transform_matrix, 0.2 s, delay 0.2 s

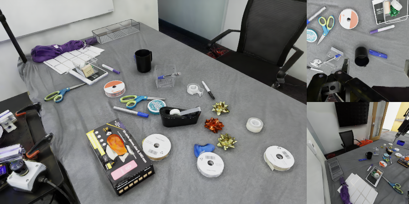R 485 97 444, 21 1 -98, 6 100 2, 87. Camera 265 -724 608, 40 62 -67, 81 -58 -5
matrix: -0.975 0.061 0.214 0.485 0.065 0.998 0.009 0.097 -0.213 0.022 -0.977 0.444; gripper: 0.087

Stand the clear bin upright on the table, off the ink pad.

matrix: -0.961 0.204 0.187 0.490 0.205 0.979 -0.014 0.113 -0.186 0.025 -0.982 0.412; gripper: 0.082
